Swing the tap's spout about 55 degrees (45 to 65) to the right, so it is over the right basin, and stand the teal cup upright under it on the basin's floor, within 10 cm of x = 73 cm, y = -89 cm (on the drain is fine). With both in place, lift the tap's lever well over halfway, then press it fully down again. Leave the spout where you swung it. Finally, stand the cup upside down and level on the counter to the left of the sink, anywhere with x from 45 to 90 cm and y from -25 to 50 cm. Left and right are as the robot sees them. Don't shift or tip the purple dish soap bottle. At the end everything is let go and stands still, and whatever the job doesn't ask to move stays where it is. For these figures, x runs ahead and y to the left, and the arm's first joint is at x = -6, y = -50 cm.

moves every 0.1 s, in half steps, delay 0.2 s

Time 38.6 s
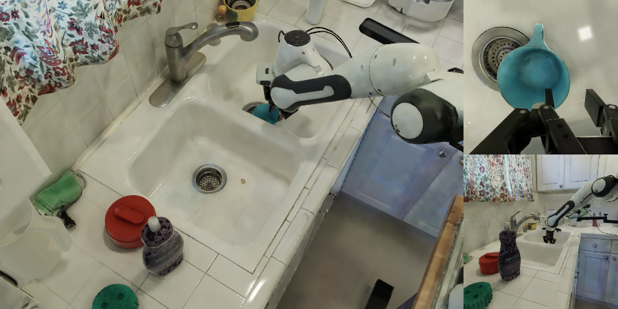C556 R536776475494600507563509423040e601657383

R500496498
R500494498
R500494500
R500496500
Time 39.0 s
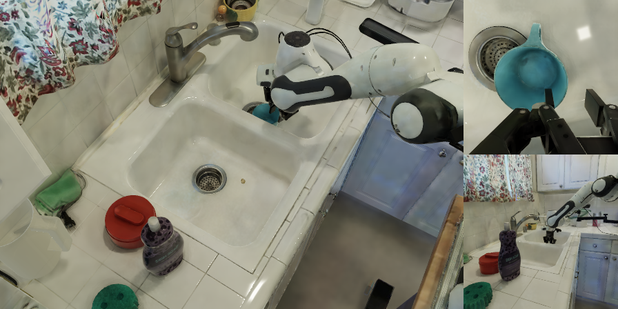C556 R537777474494600507563509423040e602657383

hold
hold
hold
hold
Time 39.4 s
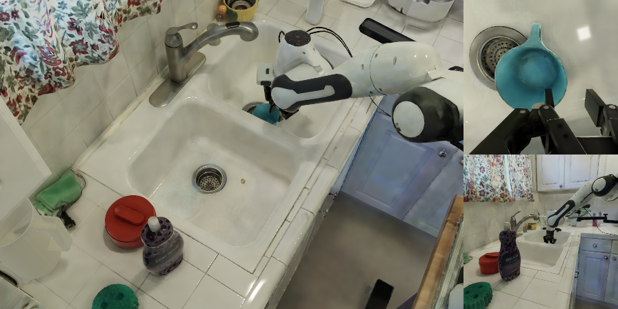C556 R537776474494600507563509423040e602656383

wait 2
R498508500
R498516502
R498540502
R497564505
R495584507
R492596514
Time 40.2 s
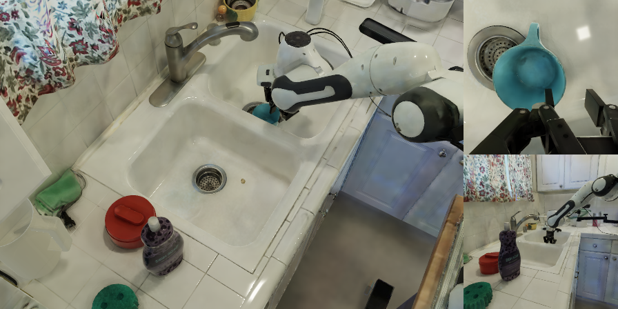C556 R537778473494600506563508423040e602658383

R489584520
R488568521
R486544521
R485524519
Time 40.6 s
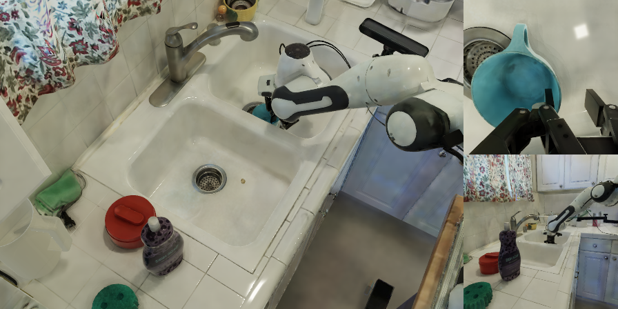C556 R538789472494600505562507422040e601665383

R487512517
R488508514
R492508510502498500460
R494508509502498498460
